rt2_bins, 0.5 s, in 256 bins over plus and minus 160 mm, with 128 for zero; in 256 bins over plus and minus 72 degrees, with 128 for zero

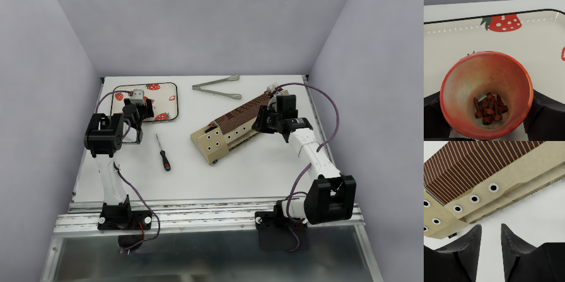R 338 -212 172, 63 33 -70, 11 -94 -34, 23. L 546 303 44, 99 0 -17, -1 -100 -1, 65. Camera -189 -6 958, 50 -3 -86, -1 -100 3

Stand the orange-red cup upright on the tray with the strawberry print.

0 128 128 127 128 128 128 186 127 128 130 128 129 127 0
